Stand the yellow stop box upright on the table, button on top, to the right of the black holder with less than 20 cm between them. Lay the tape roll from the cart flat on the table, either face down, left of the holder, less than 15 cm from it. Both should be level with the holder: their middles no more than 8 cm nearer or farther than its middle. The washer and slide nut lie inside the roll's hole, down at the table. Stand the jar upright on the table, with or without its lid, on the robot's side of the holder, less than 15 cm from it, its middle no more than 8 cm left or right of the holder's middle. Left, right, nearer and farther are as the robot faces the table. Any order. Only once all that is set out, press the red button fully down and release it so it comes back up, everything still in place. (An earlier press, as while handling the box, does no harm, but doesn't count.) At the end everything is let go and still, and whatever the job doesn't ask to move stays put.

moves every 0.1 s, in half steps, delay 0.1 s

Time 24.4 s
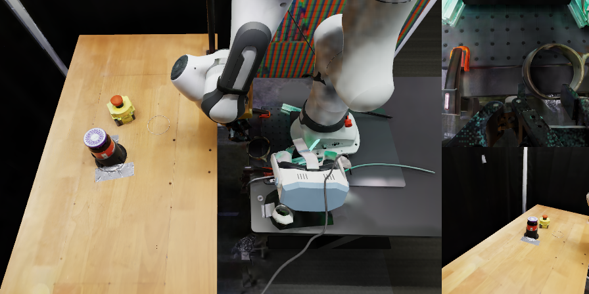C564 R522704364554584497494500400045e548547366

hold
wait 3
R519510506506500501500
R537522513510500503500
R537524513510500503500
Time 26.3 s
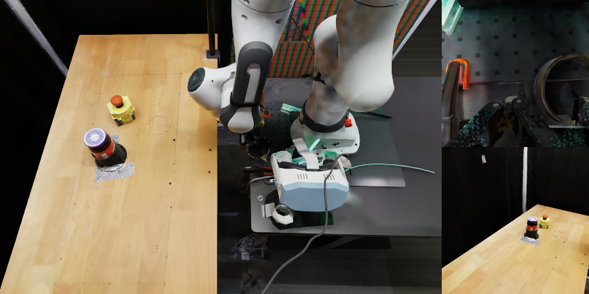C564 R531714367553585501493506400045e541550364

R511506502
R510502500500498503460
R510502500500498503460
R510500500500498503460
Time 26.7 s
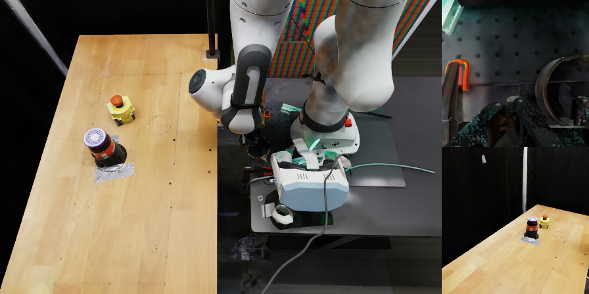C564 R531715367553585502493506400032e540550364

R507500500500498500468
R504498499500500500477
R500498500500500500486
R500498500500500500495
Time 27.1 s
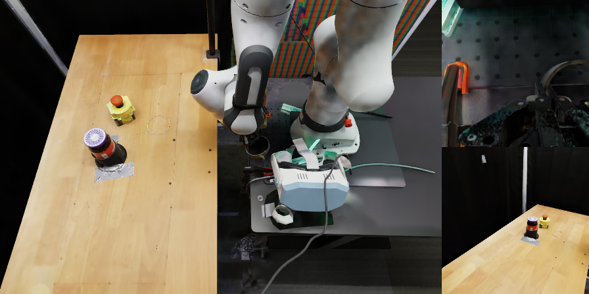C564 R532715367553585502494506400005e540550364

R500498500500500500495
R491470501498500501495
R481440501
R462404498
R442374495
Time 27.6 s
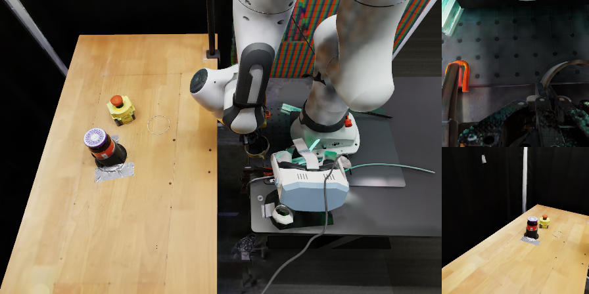C564 R531712366553585502495505400004e545548365

R422388487500486503496
R413412481499474506496
R433444482501472504496
R434470476501466502496
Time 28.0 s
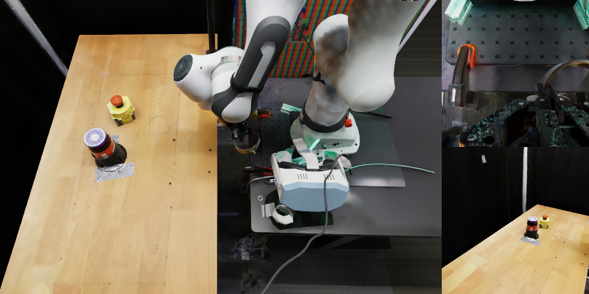C564 R520699363549587504501504400004e555545367

R430486474500460500496
R436492480500462497496
R428496475499460496496
R421500476499458496496
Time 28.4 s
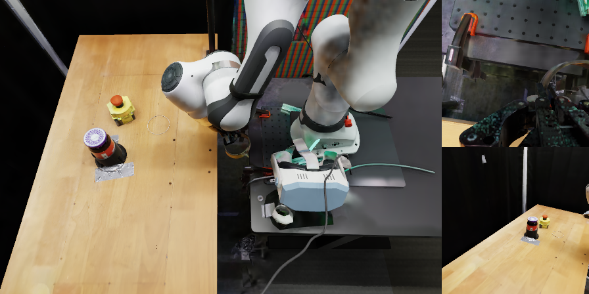C564 R511697358544589511517504402004e555545365

R429502480501462494496
R422504477502460496496
R418504475502458496496
R426504479502462496496
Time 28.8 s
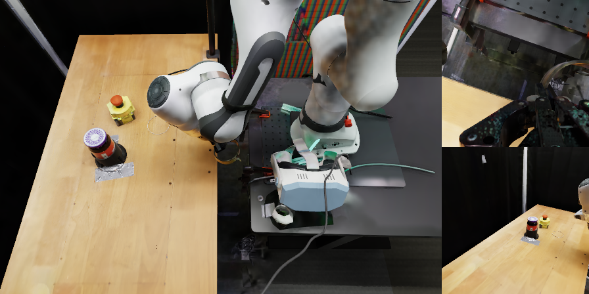C564 R499697352538591519538503407004e550546361

R421504476500460497496
R415504475500458497496
R423504479500462497496
R418506475500460497496
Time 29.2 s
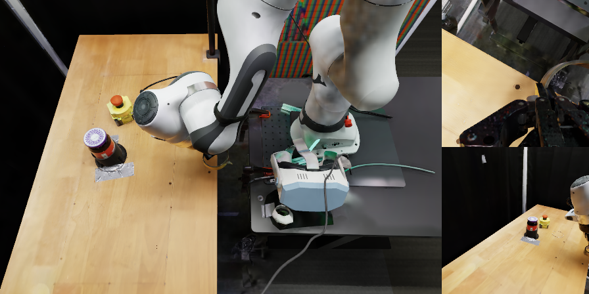C564 R489696347531592524554504416004e545548358

R414508473502458499496
R422508477502462499496
R417508474502460499496
R409510469500458500496
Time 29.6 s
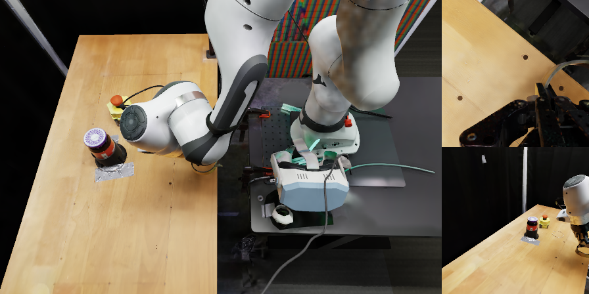C564 R479696342525593529569504427004e541551355

R418510475500462500496
R411512473501460502496
R406512469500458503496
R416512472501462502496
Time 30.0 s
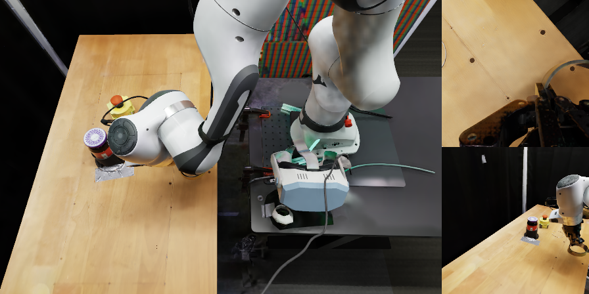C564 R468696337517593532581505442004e537553352

R412512470500460503496
R405514467500458503496
R414512473501462502496
R410514471501462502496
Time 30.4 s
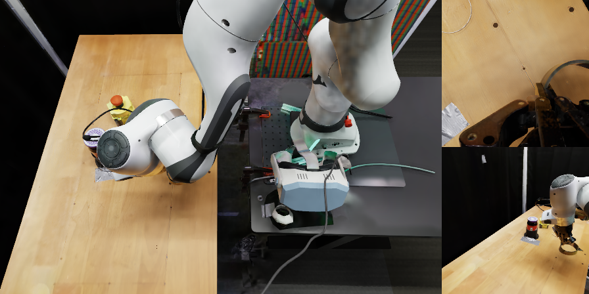C564 R458696332508594533590507457004e533556350

R405514467500458503496
R413514471500462503496
R409514469500460503496
R405514467501458504496
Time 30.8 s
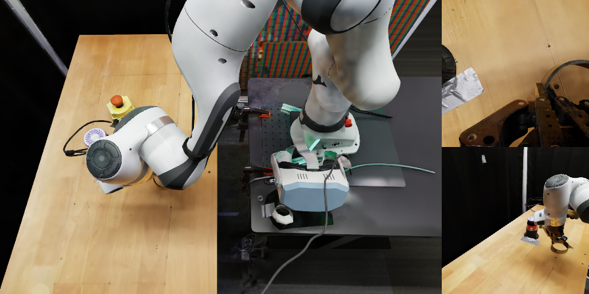C564 R447696327499595532596509474004e529559348

R414514473502462503496
R409514469502460503496
R404514466501458504496
R413514471500462503496
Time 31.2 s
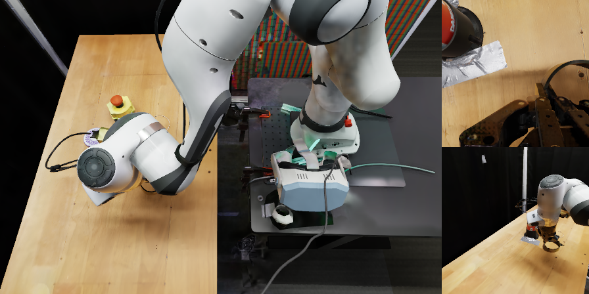C564 R437696321490595530599512493004e525562346

R409514469500460503496
R402516470500458503496
R410516474501462504496
R406516472501462504496
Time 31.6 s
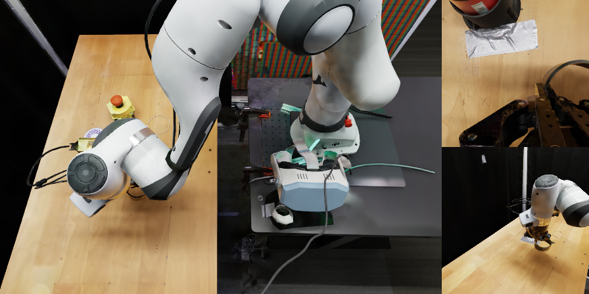C564 R428696316484595526599514509004e522565345

R401518468501458504496
R410516474500462503496
R405520470500460503496
R399524469499458506496
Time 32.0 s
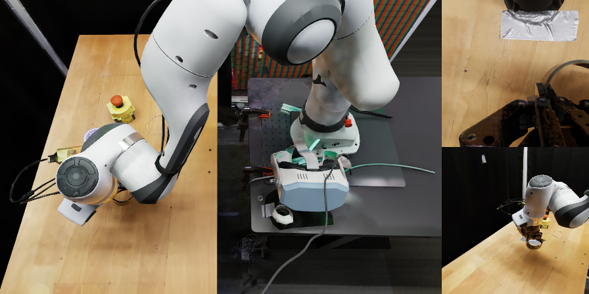C564 R416696310476595521594517529004e517570344

R410526474499464506496
R415544478500472503496
R424558481501482502496
R428564483503486500496
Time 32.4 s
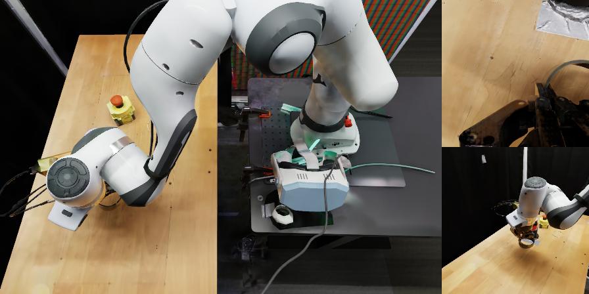C564 R407699306471594516589520542004e512575344

R438560486503490500496
R446556490501492502496
R455548496501494502496
R462542498501494502496
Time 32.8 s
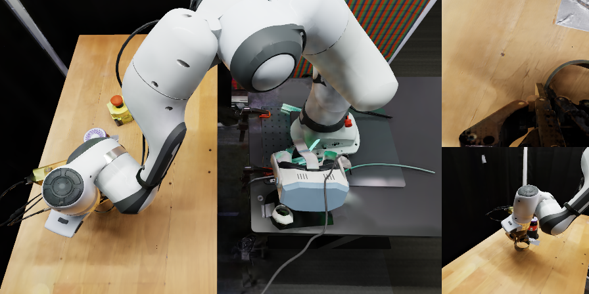C564 R403705304471594515588520543004e508582342

R467538502
R468534503
R469528505
R472528505
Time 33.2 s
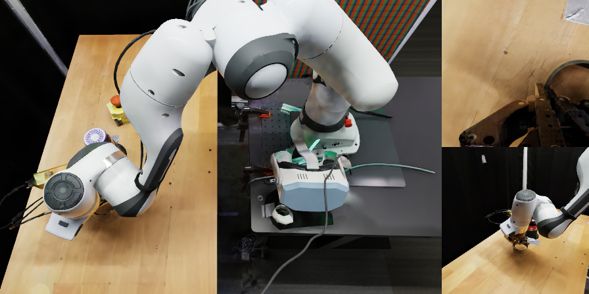C564 R401709303471594515588520544004e506585341

R473530507
R476530508
R477526509
R477520509
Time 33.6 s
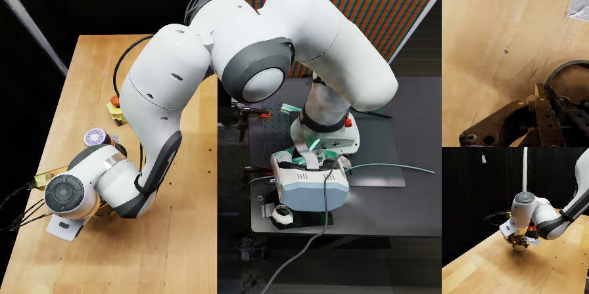C564 R401712302471595515588520544004e506587341

R477516509
R477514509
R477514509
R480514510
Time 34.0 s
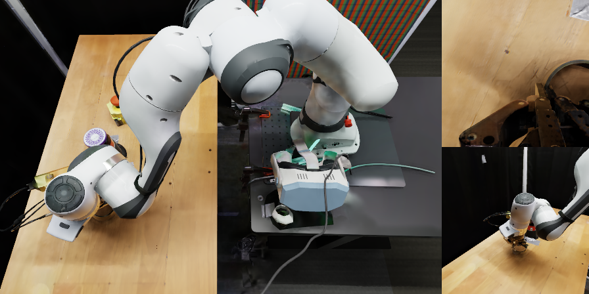C564 R400712303470594515587520545004e505588341

R486510508
R492506503
hold
hold
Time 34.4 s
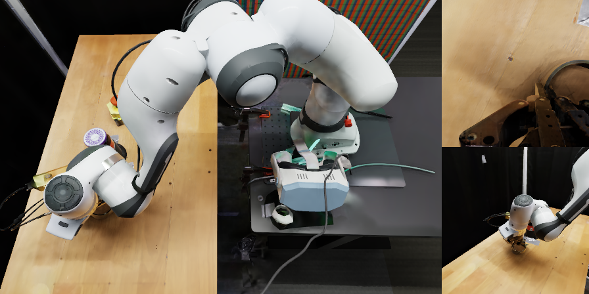C564 R397714304470594515587520546004e504590341

R503498498
R503498498
R503498498
R503498498
R503498498
R504498499
R504498499
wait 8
R503498500502500499526
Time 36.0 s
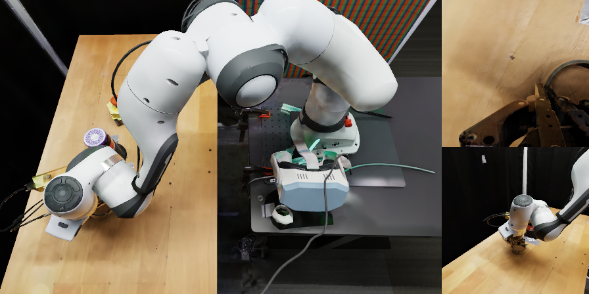C564 R397714303470594515586520546004e504590341

R503498500502500499526
R504498502502500499524
R502498503502500499515
R502498503502500499506
